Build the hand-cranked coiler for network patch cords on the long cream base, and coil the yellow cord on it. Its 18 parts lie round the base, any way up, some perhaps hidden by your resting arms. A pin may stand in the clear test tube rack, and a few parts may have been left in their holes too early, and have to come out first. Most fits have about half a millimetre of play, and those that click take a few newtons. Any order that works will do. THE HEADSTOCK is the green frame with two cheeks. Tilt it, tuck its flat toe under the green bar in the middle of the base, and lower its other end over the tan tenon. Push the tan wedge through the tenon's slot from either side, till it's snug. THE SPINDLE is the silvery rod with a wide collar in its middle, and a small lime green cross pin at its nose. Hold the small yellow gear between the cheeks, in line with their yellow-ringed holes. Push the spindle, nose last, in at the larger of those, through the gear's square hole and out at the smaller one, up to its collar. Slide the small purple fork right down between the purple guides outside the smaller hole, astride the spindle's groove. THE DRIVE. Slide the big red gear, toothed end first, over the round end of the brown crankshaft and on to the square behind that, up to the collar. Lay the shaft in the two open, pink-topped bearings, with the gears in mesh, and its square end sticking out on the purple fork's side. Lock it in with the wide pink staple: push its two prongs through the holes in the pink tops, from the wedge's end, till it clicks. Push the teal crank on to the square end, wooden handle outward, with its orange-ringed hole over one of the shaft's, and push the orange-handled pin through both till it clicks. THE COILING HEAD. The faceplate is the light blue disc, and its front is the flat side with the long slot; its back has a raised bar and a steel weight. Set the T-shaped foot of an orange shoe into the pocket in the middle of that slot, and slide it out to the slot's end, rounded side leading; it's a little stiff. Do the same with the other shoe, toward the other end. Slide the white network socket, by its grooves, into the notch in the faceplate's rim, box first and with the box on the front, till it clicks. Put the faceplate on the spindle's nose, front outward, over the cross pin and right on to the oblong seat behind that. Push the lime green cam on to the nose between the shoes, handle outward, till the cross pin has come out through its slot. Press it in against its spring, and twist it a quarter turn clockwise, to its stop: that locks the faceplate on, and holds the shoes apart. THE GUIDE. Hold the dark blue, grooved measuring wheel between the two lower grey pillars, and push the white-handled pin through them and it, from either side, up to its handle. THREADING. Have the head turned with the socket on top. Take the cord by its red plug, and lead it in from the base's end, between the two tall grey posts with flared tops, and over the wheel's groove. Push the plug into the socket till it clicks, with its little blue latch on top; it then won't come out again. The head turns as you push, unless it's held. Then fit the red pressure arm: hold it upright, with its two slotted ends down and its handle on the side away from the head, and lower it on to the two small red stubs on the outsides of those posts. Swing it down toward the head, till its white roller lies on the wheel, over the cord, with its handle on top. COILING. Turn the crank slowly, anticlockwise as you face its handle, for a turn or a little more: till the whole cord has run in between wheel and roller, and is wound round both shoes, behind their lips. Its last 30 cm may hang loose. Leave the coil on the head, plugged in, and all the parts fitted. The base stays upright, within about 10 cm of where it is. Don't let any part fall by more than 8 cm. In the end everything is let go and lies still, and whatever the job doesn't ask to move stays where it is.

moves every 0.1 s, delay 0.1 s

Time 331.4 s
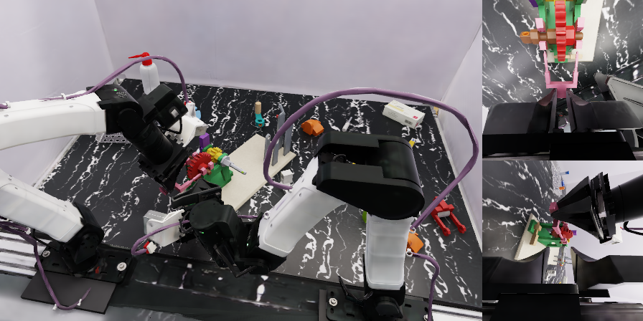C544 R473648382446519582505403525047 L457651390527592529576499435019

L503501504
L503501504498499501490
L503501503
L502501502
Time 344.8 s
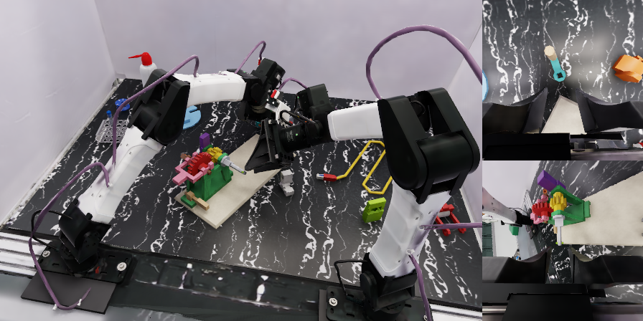C544 R502649404414549517550568554040 L511669474513571569597504478063

R490505496495493500500
R488500499496493500500
R484495504499494501500
R482494504500495501500
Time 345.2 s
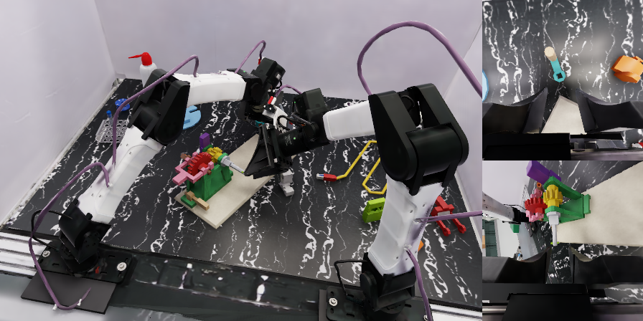C544 R501653404414550511548571552040 L511669475514571569597503478063

R483495502500496501500 L499502500
R486494503501497501500 L500502500
R487493504 L500502499
R487492504502498501500 L500502499
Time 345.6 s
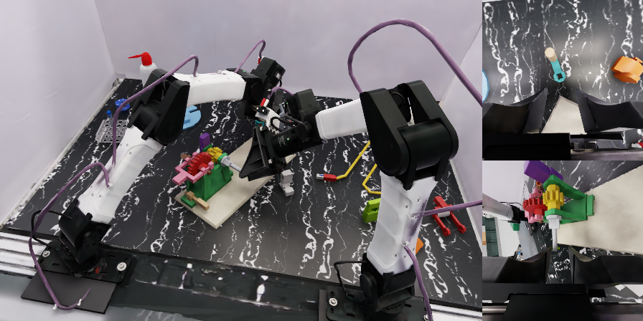C544 R499655404414551507547571552040 L511669475514571570597503478063

R485493504 L500503499
R485494504501499501500 L500503499
R486494505 L500503499
R489492506 L500503499
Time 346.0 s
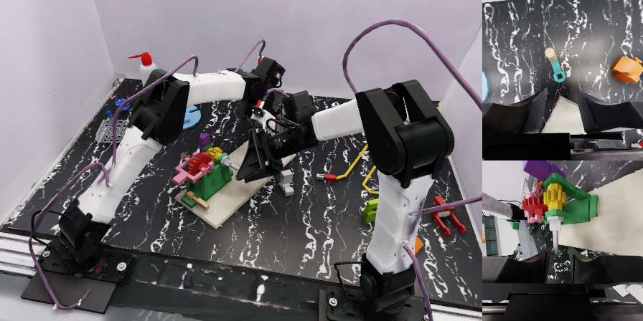C544 R496656403414551505545572553040 L511669475514571570597503478063

R491491507 L500503499
R493490507 L500503499
R493490506 L500503499
R493491506 L500503499
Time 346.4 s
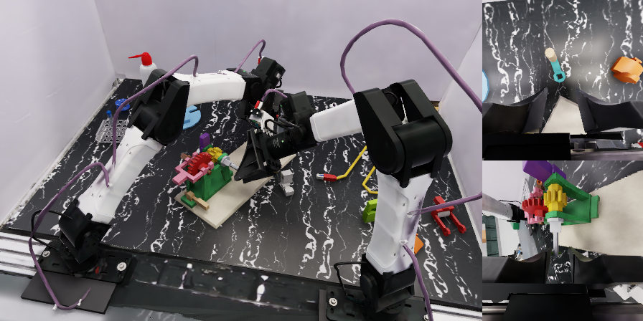C544 R496656403414550505545572553040 L511668475514570570597503478063

R493491506 L499503499
R494492506 L499503499
R497495504 L499503499
R499499503 L499503499
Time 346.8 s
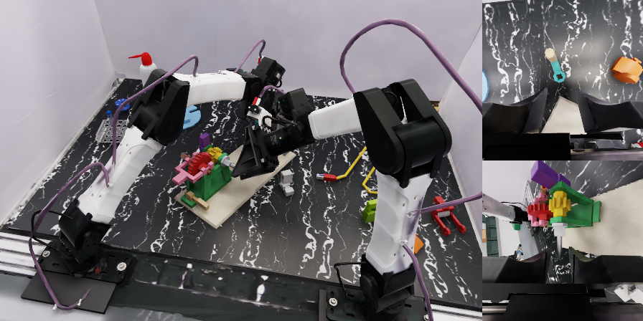C544 R494654404413549506544572554040 L511668475514570570597503478063

L499503499
L499503499
L499503499
L499503499
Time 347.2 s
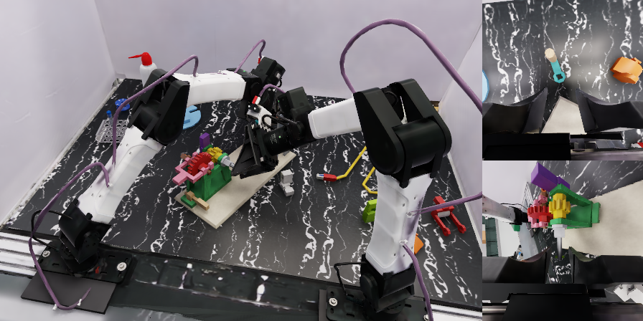C544 R494654405414550507545571554040 L511668475514570570597503478063

R500500500500500500460 L499503499
R500500499500500500460 L499503499
R500500499500500500475 L499503499
R500500499500499500483 L499503499
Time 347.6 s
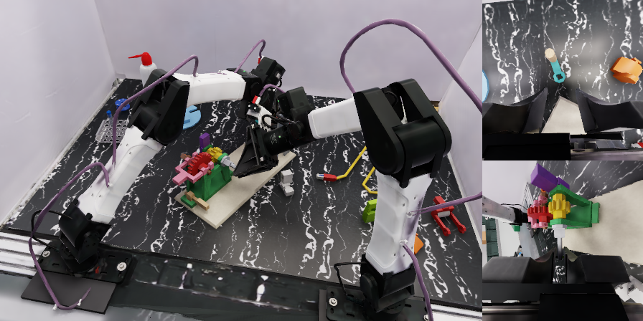C544 R494654405414550507546571553017 L511668475514570570597503478063

R500500499500499500483 L499503499
R500500499500499500483 L499502499
L500502499
hold
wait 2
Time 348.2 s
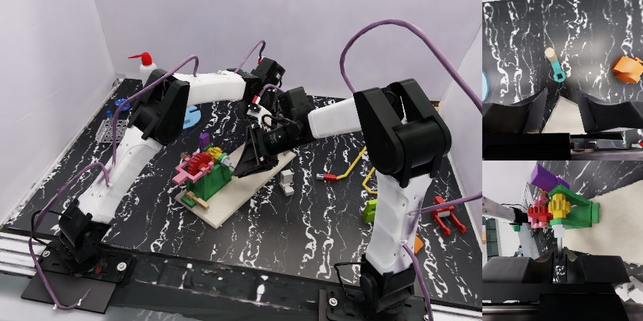C544 R494654405414550507546571553017 L511669475514570570597503478063

R503504502506501494490
R506506504511502487490
R507507506517503482490
R507506507523503478490
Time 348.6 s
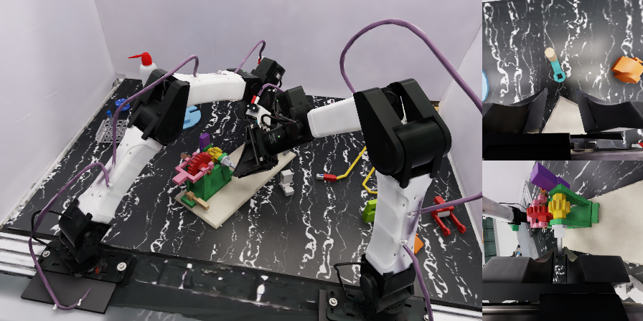C544 R494654405415552508547568555017 L511669475514570570597503478063

R508505508525504477490
R509505509526504477490
R509504510527504477490
R510504511527504477490
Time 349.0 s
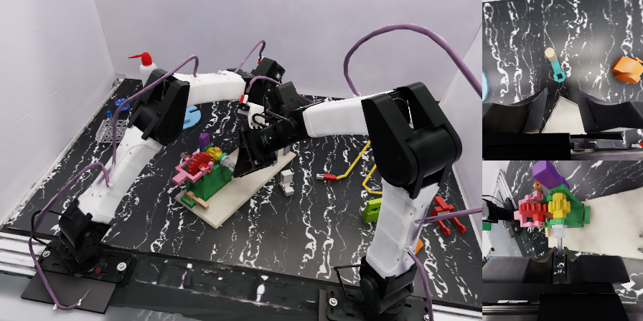C544 R494654405428566521559542568017 L511669475514570570597503478063

R510503511528504478490
R510502511528504479490
R510501511528504479490
R510499511529504480490
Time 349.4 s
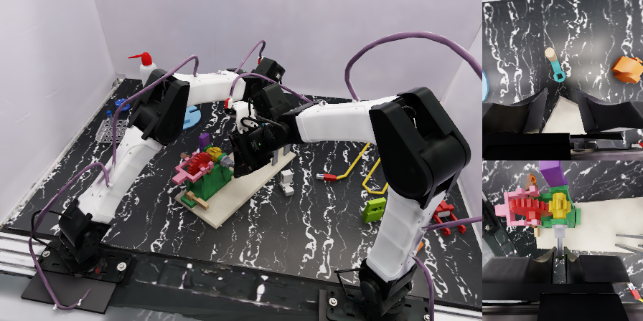C544 R494655405440572535564517575017 L511669475514570570597503478063

R510498512529504480490
R509496512529504481490
R508495512529504481490
R508494511529504481490
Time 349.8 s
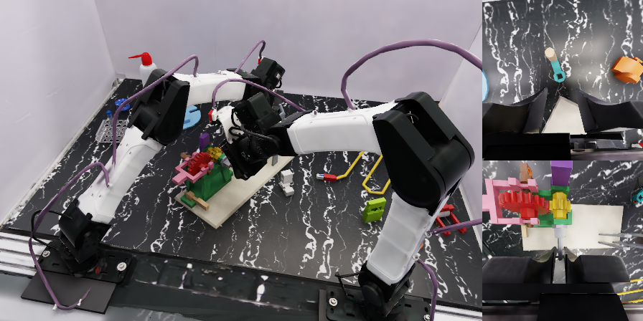C544 R495655406455572552564486575018 L511669475514570570597503478063

R508492511529504482490
R507491511528503483490
R506490510528504484490
R505490509527504485490
